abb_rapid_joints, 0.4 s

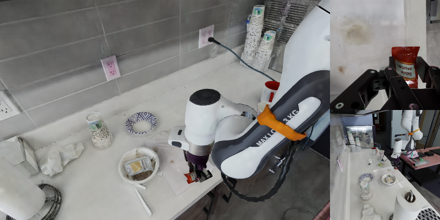R joints 22 18 11 -139 -8 157 -45, 403 284 55, 0 1 -100, -100 10 0, 36. Camera 163 513 648, 66 -36 -66, -52 -85 -6
MoveAbsJ [22.2,17.7,11.2,-138.9,-8.0,156.6,-44.7], vmax, fine, tool0;
g_MoveTo 36.4;

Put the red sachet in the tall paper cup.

MoveAbsJ [22.2,17.8,11.2,-138.9,-8.0,156.7,-44.6], vmax, fine, tool0;
g_MoveTo 0.4;
